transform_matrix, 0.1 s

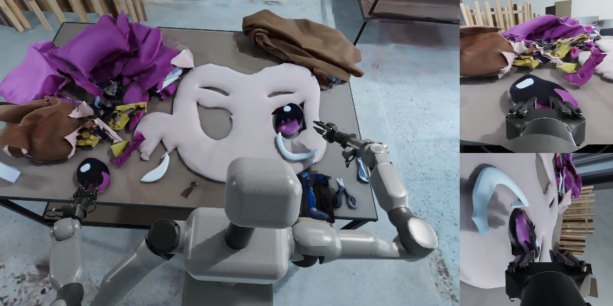R 593 -358 132, 71 60 -38, 29 25 92, 34. L 289 656 24, 91 11 -39, 11 -99 0, 31. Camera -178 27 1196, 49 1 -87, 5 -100 2
right matrix: -0.646 0.293 0.705 0.593 0.764 0.248 0.596 -0.358 0.000 0.923 -0.384 0.132; gripper: 0.034
left matrix: 0.391 0.114 0.913 0.289 0.044 -0.993 0.105 0.656 0.919 -0.001 -0.393 0.024; gripper: 0.031

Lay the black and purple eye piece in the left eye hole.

right matrix: -0.646 0.292 0.705 0.593 0.763 0.247 0.597 -0.358 0.000 0.924 -0.383 0.132; gripper: 0.035
left matrix: 0.397 0.114 0.911 0.273 0.045 -0.993 0.105 0.655 0.917 -0.001 -0.400 0.021; gripper: 0.030
